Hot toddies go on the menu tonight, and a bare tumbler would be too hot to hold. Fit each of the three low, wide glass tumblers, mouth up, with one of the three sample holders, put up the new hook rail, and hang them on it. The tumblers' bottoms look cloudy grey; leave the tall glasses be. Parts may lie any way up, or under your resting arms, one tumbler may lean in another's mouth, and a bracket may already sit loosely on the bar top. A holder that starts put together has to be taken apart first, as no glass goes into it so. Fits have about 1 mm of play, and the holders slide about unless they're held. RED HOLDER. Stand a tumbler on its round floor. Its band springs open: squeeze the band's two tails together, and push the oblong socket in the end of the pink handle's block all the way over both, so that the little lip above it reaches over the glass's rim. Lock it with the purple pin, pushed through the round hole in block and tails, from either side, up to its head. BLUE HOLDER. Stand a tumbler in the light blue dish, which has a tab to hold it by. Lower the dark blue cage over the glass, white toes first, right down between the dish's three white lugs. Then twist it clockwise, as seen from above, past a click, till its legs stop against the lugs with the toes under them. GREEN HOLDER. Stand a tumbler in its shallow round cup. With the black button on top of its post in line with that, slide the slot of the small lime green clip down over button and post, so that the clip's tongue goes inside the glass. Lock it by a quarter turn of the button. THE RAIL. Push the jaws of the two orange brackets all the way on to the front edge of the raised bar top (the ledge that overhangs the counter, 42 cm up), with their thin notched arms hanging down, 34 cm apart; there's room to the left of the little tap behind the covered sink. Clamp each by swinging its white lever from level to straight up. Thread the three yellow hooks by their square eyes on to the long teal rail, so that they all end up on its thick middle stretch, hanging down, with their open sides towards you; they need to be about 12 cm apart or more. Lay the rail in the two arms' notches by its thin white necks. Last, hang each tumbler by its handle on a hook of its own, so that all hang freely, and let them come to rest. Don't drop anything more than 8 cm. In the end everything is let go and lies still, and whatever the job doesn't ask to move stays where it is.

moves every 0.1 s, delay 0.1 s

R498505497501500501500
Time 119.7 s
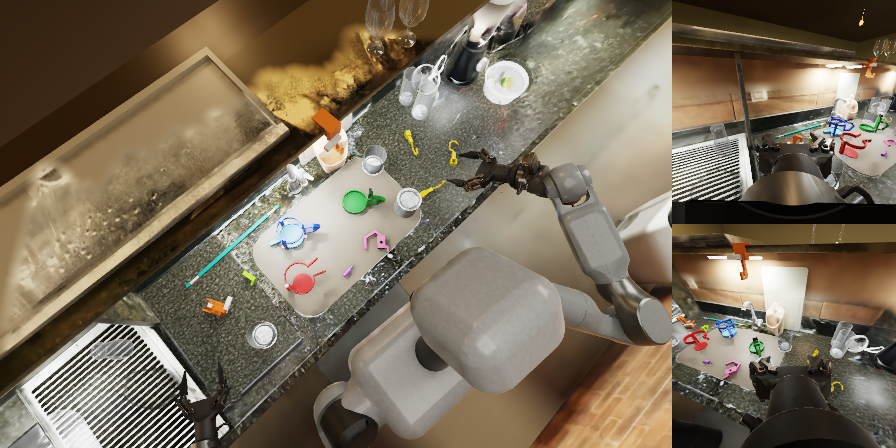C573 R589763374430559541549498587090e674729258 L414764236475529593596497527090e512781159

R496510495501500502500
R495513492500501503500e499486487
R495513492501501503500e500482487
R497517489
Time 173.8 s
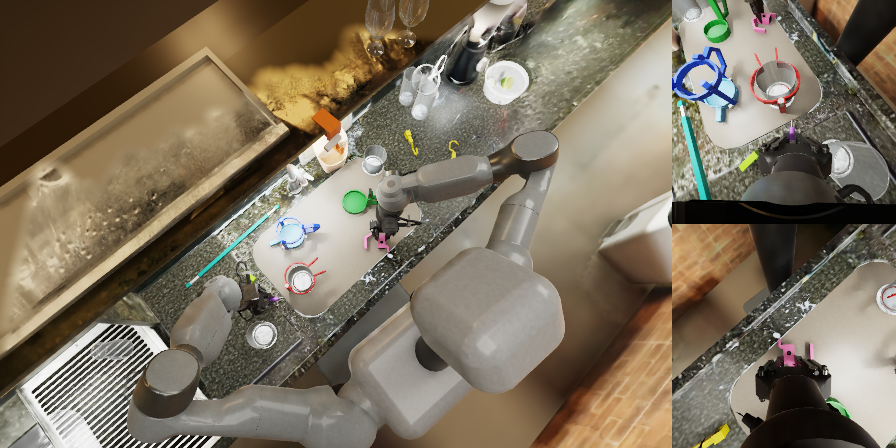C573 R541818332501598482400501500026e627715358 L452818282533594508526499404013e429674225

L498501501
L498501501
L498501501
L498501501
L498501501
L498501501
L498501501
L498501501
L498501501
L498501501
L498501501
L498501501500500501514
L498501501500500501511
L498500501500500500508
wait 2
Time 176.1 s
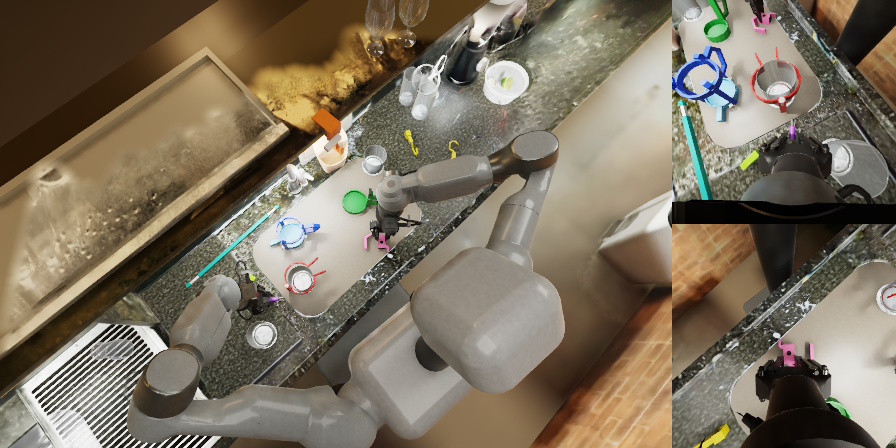C573 R541818332501598482400501500026e626714358 L451816282532594508526499403023e429673225

L495487499
Re497492501 L498490498
R500496500e498490501 L501489499
R501492501 L503487500500499501500
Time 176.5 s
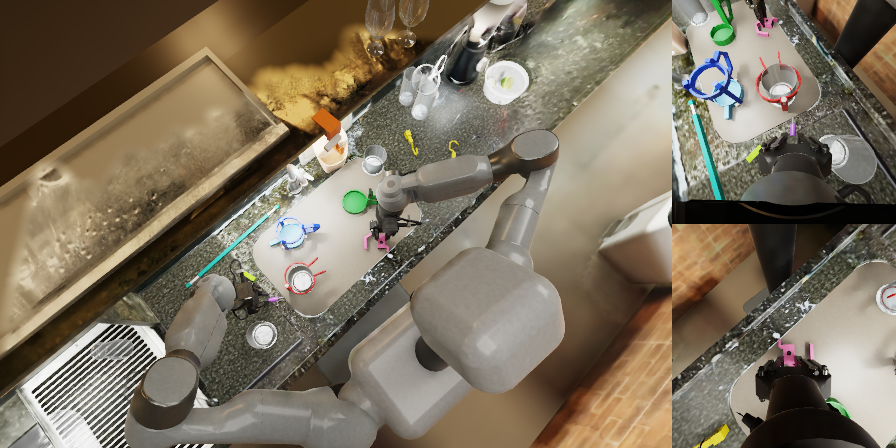C573 R541817332501598482400501500026e626713358 L449811282532594508526499404023e430670222

R500490501 L504486502
R500490500 L505486501e502495490
R499490501 L504486501499500501500e502496490
R499490501e499488500 L504486502
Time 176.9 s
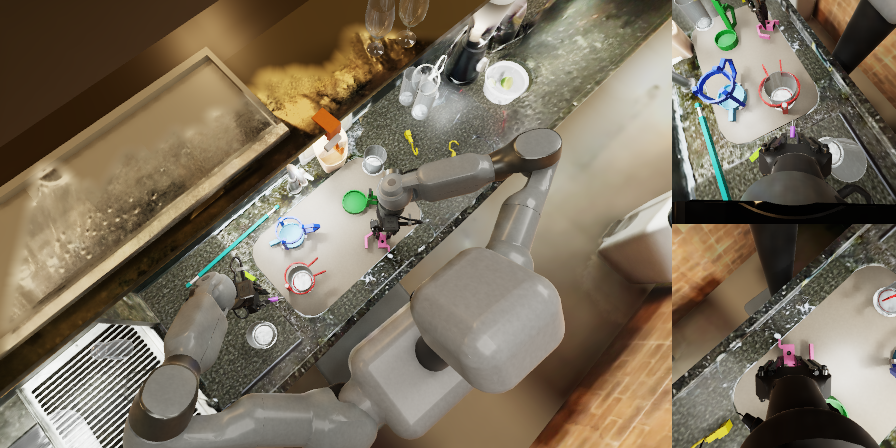C573 R542814331501598482400501499026e627711358 L450805283531595508527499404023e432667219

R499490501e499487500 L505487502500500501500
R499494502 L503493501
R499498501 L502497500
hold
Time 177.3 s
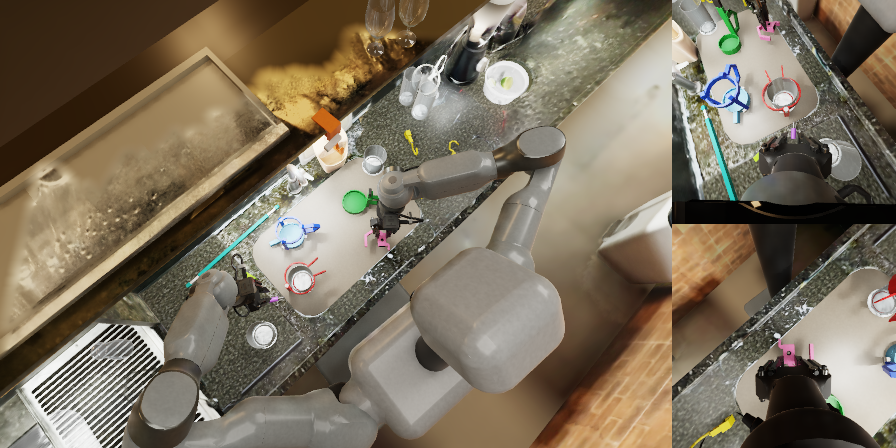C573 R541812332501598482400501500026e627708357 L451802284530595508527500404023e432666217

hold
hold
hold
L512483506499499503500
L524466513498497505500
